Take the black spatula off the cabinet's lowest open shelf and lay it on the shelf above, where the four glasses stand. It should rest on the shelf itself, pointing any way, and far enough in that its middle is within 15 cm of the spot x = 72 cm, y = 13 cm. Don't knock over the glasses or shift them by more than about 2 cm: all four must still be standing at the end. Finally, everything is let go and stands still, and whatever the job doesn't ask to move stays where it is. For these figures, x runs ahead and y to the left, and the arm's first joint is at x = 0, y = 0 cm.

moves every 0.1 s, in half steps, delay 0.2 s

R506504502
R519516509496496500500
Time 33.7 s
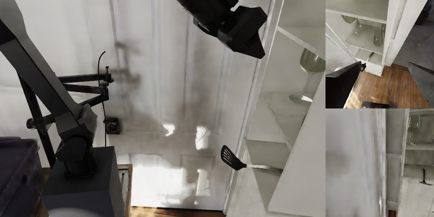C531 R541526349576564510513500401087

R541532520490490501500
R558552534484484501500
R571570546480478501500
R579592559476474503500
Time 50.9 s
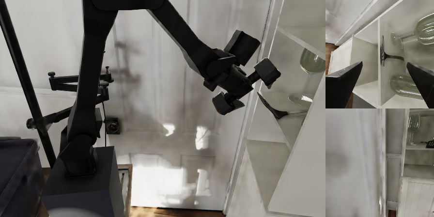C531 R572571389572554543565425486083

done
